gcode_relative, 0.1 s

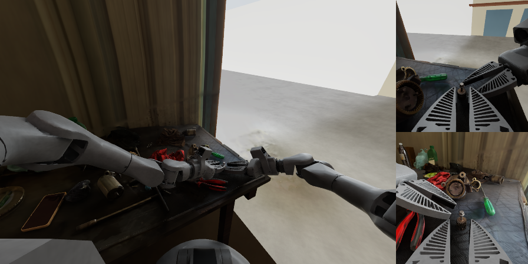R 410 -131 34, 46 78 -42, 86 -51 0, 42. L 399 -88 57, 64 -64 -43, -71 -71 0, 27. Base. Camera -240 26 584, 89 0 -47, 0 -100 0

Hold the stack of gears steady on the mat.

T1 G91 G1 X-5.5 Y-10.7 Z11.8 A0.0 B0.0 C0.0 S43.9
T2 G91 G1 X-8.8 Y8.4 Z12.2 A-0.2 B-0.1 C-0.1 S28.3
